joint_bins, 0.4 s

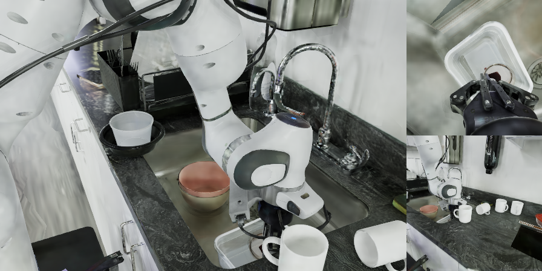R joints 5 33 -3 -127 5 156 27, 512 4 35, -8 -1 -100, 52 85 -5, 8. Camera 86 -514 727, 39 77 -50, 89 -45 0

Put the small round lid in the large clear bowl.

128 128 128 128 128 128 128 0
